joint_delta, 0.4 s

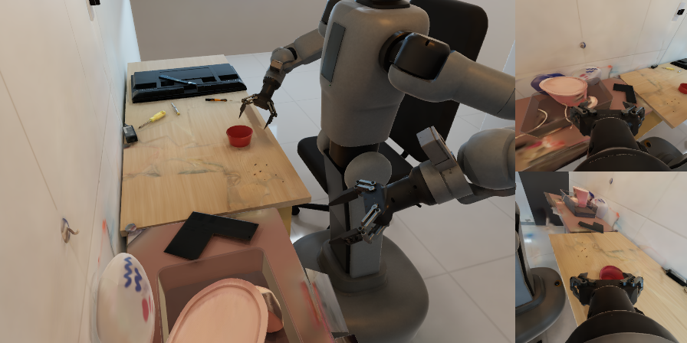R joints -132 47 72 121 17 10 -42, 256 -318 87, 58 54 -61, 80 -53 28, 103. L joints 131 -52 -110 -123 -52 34 51, 296 439 266, 74 -33 -58, -40 -92 1, 103. Camera 562 909 754, -21 -79 -57, -97 26 0

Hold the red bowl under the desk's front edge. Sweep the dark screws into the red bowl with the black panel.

R500500500499500500500500 L518584537504470466423500
